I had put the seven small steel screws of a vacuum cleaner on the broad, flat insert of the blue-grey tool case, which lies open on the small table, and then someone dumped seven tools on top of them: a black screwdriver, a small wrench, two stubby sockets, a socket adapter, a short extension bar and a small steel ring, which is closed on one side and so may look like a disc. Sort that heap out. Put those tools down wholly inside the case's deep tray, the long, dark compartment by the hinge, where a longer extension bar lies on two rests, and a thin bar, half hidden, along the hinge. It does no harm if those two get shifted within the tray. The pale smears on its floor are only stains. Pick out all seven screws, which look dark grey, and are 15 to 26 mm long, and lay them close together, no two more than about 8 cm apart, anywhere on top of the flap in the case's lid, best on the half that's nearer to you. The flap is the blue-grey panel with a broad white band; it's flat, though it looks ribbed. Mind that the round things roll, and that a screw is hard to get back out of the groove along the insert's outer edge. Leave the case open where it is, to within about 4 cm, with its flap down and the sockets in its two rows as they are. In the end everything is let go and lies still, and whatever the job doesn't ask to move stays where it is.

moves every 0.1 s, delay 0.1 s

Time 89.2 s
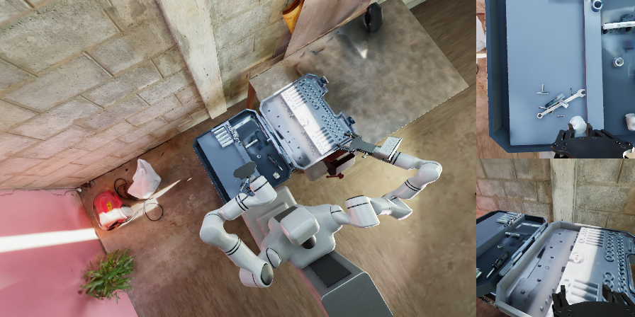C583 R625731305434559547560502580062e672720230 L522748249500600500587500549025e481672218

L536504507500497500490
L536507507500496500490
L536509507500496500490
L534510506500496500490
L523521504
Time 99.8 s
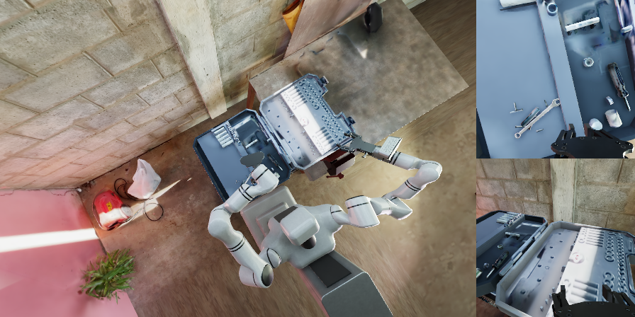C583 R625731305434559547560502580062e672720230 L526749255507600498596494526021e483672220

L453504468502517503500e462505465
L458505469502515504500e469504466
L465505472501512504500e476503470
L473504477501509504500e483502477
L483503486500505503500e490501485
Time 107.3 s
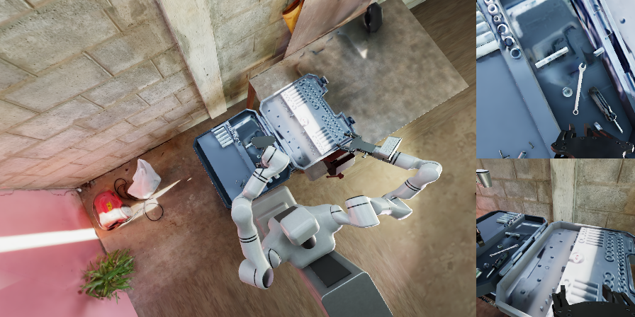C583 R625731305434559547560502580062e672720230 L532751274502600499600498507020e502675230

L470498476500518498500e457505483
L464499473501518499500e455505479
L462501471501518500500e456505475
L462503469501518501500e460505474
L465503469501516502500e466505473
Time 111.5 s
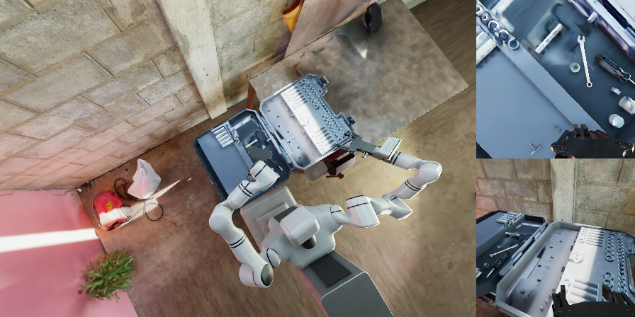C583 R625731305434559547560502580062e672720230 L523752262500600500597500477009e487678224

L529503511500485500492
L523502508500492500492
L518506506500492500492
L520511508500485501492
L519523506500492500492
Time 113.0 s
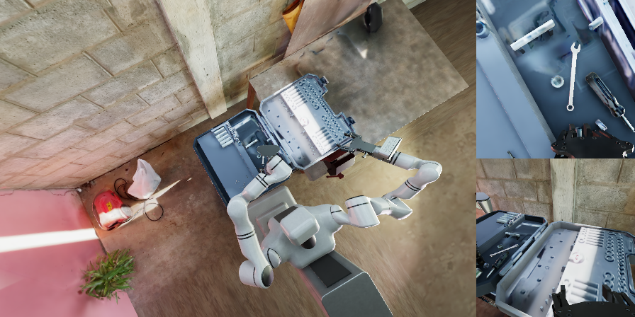C583 R625731305434559547560502580062e672720230 L539767268501600500600499504019e500685231

L499488500
L499476500
L501463502
L501457502
L501473502
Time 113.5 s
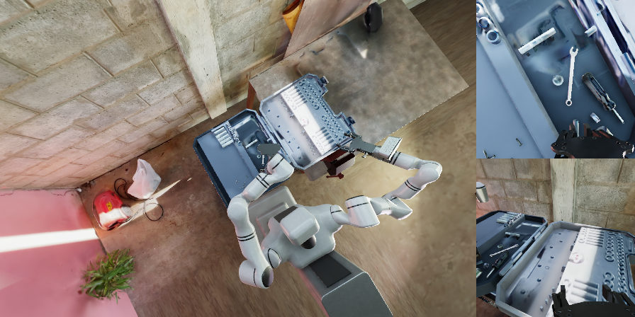C583 R625731305434559547560502580062e672720230 L538756268501600499600500504019e501680231

L500491501
hold
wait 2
L500499499e501499500
L497498500499502499500e497500499
L493498500499503498500e493501498
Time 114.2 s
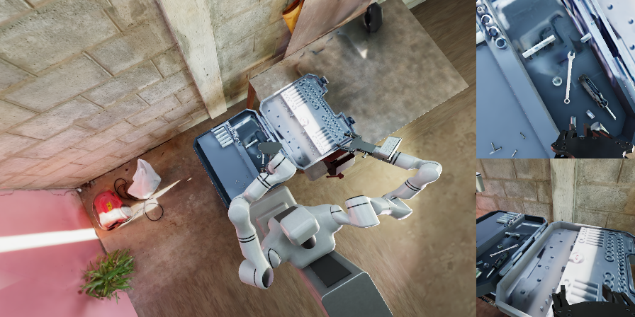C583 R625731305434559547560502580062e672720230 L538752268501600500600499503019e501677230

L489498500499502496500e486501496
L485497500499503495500e481502494
L481496501500504494500e478503492
L477496499500505493500e474503490
L472496498500505492500e471504487
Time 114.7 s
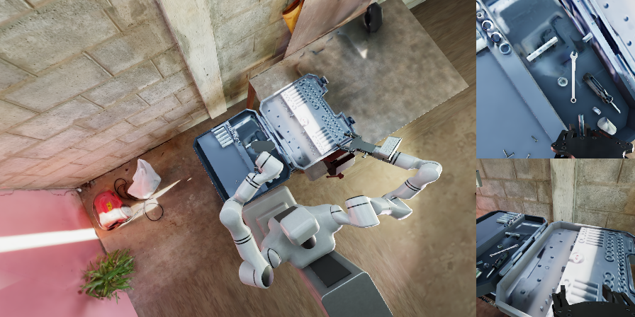C583 R625731305434559547560502580062e672720230 L531750268509600499599491494019e494677227

L469495497500505492500e470504485
L466496496501506492500e469504482
L464496494503506491500e468505479
L461496492504506491500e467506475
L459497489504506492500e469505473
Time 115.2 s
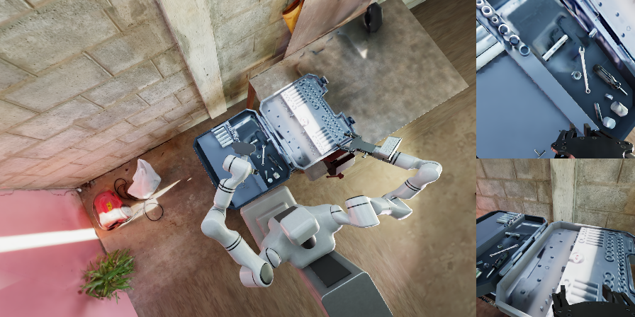C583 R625731305434559547560502580062e672720230 L516748266523597499595477478019e479680218

L458497487505506493500e471504471
L456497484506506494500e472504468
L455497481506506495500e474503466
L456498478507506496500e477502464
L457498477508505496500e479501462
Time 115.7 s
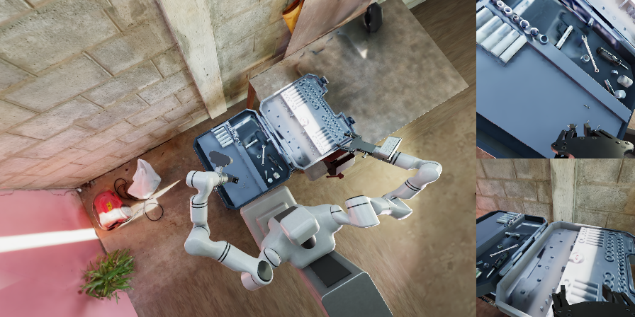C583 R625731305434559547560502580062e672720230 L495746258535594506587470460019e465681203

L458498474508506498500e482500462
L459497473507506499500e486499464
L463497471507506500500e489498465
L465497472507505501500e491497465
L468498471506505501500e494496467
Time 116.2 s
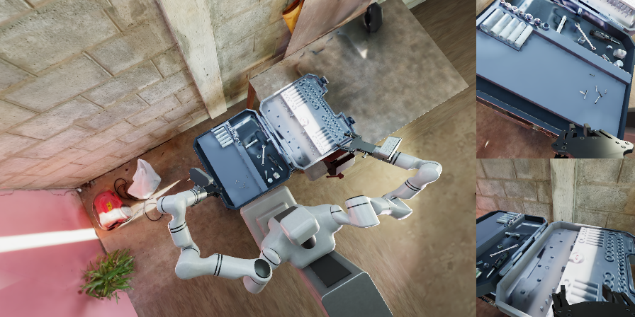C583 R625731305434559547560502580062e672720230 L476744245538591514579476443019e458681185

L472497472506505502500e496495469
L475497473505504503500e498495471
L478497475504504503500e499494475
L481497477504504502500e500494479
L485497481503503502500e501495483
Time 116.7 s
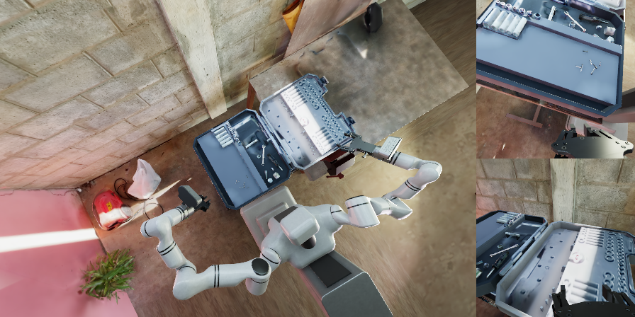C583 R625731305434559547560502580062e672720230 L463743231536591519572486432019e456679171

L488498484502502502500e501496487
L492498489e501497491
L495499493501501501500e501498495
L498500497e500499498
hold
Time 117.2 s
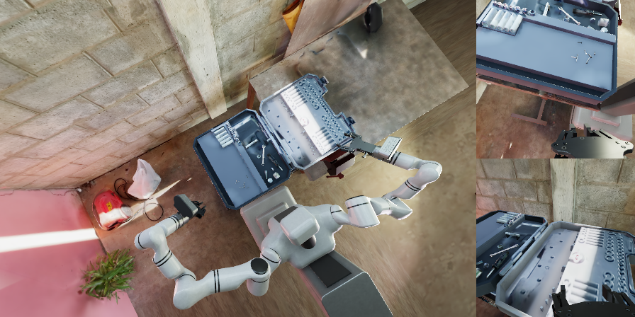C583 R625731305434559547560502580062e672721230 L459742225535591521570490429019e457677165

hold
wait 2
R498500500e500501501
R493501501499498502500e499502505
R486502503498496504500e497504510
R478503504498495505500e495507515
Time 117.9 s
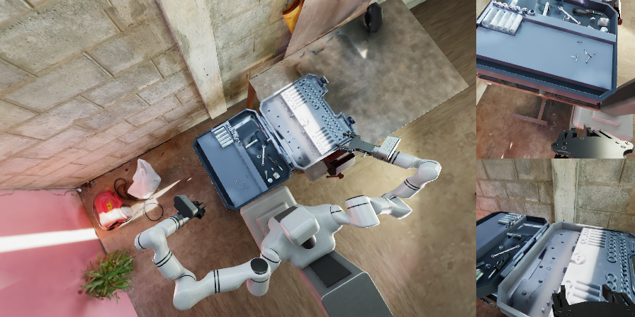C583 R623731305432558545558504581062e672721232 L459742225535591521570490429019e457677165

R471503505497493506500e493509520
R464503505496491507500e491509525
R457503504495490508500e488510529
R451502502494488508500e484510532
R445501500494486508500e481509536
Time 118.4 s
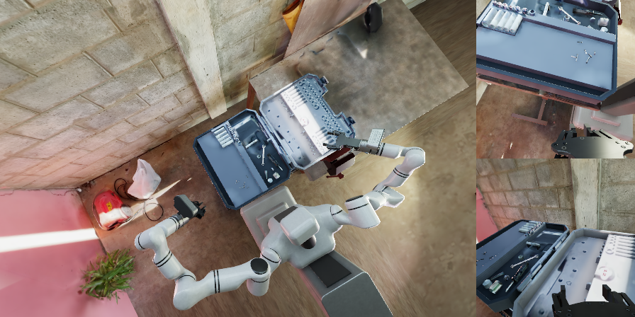C583 R605733307420553529544517588062e667725243 L459742225535591521570490429019e457677165

R440500495493484507500e477508538
R436499490492483506500e473506540
R433498485493481505500e468504541
R432498479493480503500e464501541
R432498472494479500500e460497540
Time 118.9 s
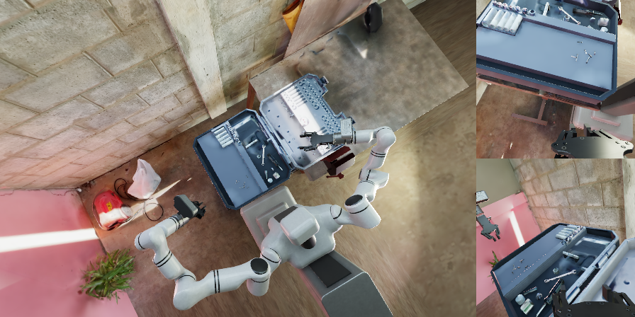C583 R573734301411546496513534593062e653728262 L459742225535591521570490429019e457677165

R434498466495477498500e457493539
R437499460496477496500e453488537
R442500456498478493500e450485532
R448502453500478491500e448481528
R455505451502478489500e446478524
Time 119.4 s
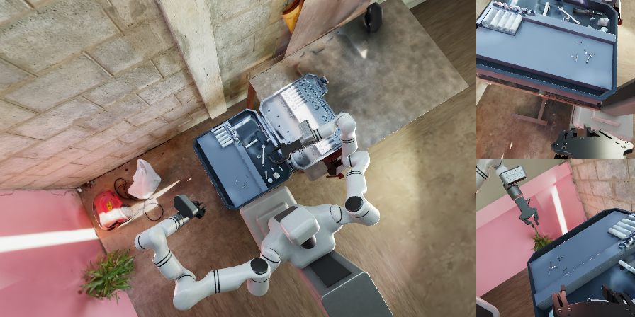C583 R542736280425552459480542589062e630723280 L459742225535591521570490429019e457677165

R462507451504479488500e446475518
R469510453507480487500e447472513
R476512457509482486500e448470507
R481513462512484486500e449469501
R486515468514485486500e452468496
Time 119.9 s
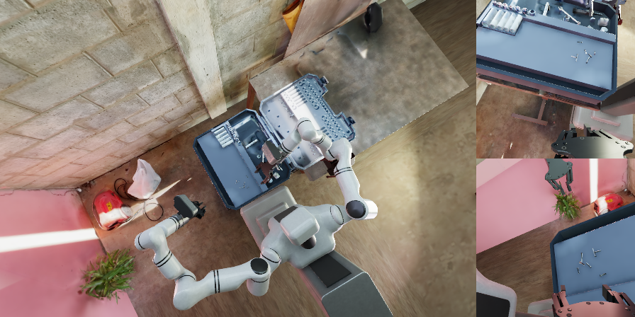C583 R526742257459573445461541583062e604709287 L459742225535591521570490429019e457677165

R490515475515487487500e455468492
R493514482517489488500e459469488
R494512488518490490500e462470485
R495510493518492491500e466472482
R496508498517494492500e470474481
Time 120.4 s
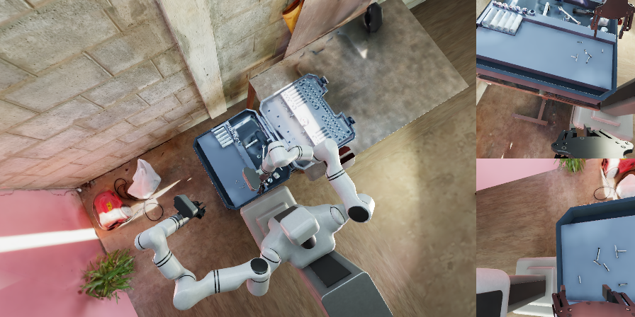C583 R522750247487592464452526584062e582694282 L459742225535591521570490429019e457677165

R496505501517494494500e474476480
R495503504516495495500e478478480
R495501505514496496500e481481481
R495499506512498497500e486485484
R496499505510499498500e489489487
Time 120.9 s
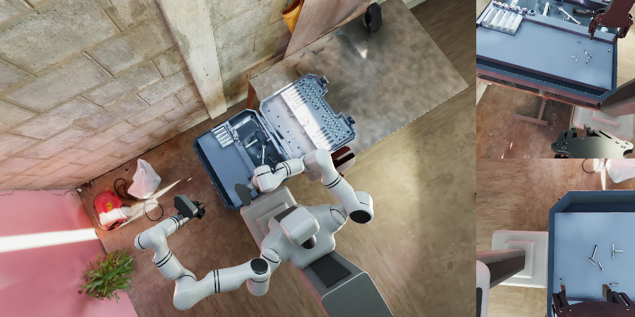C583 R521753249499600491447507584062e571683273 L459742225535591521570490429019e457677165

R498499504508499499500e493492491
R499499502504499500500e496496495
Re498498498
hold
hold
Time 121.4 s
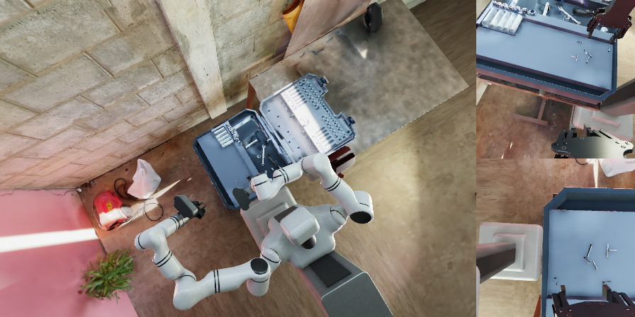C583 R520752250500600500446500584062e568680269 L459742225535591521570490429019e457677165

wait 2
R501500498500500500460
R502501496500500500460
R502502496500500500463
R502502496500501500482
R502503495500501499493
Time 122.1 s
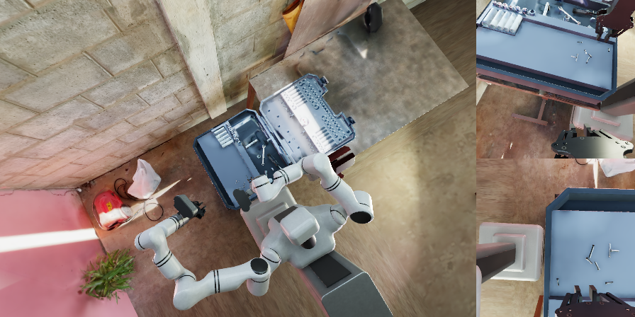C583 R520752249499600500446500584016e568680269 L459742225535591521570490429019e457677165

R502503495
R503502495
R503502495500501500500
R503503495
R503503496
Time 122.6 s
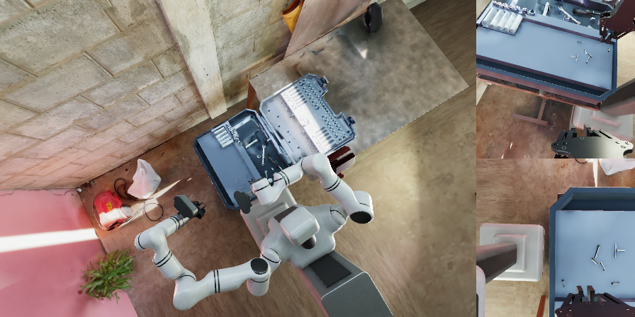C583 R521753247500600500448500585012e568680269 L459742225535591521570490429019e457677165

R503502496
R502502495
R502503495500501500500
R503503495
R503503495
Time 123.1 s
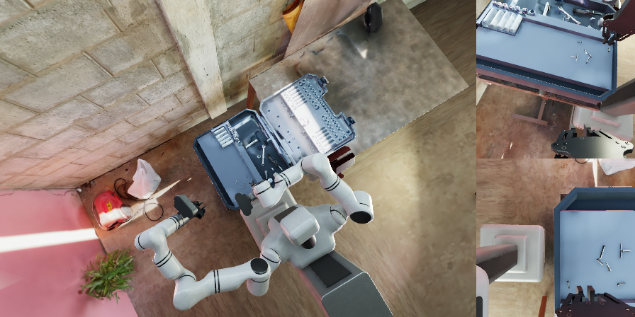C583 R522754244500600500449500586012e568681269 L459742225535591521570490429019e457677165

R502503495
R502503495500501500500
R503502496
R503502496
R503503495
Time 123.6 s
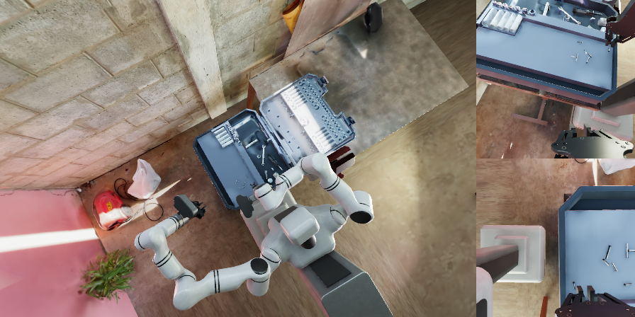C583 R524755242499600501450499586012e568681269 L459742225535591521570490429019e457677165

R503503495499501499500
R503503495
R502502495
R503502495
R502504497
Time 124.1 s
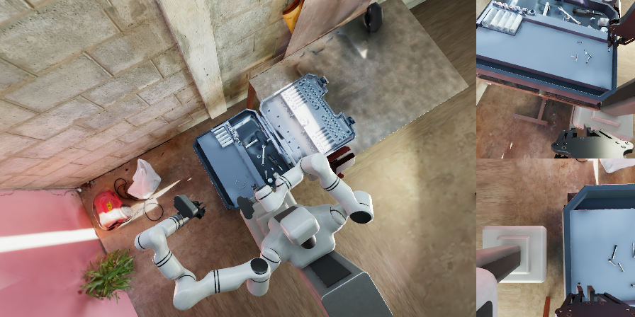C583 R525756240500600500451500587012e568682269 L459742225535591521570490429019e457677165

R501506498
R500506500
R500506500
R500506500
R500506500
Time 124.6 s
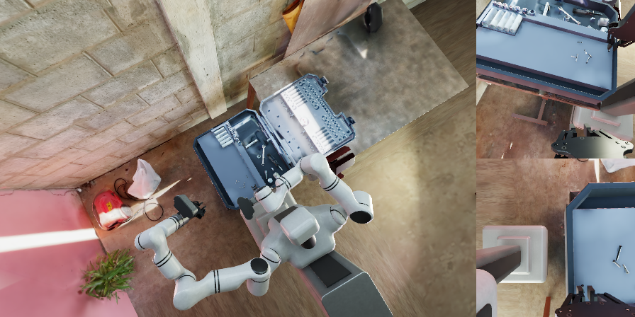C583 R525758240500600500451500587012e568683269 L459742225535591521570490429019e457677165

R500506500
R500506500
R500506500
R500506500
R500506499
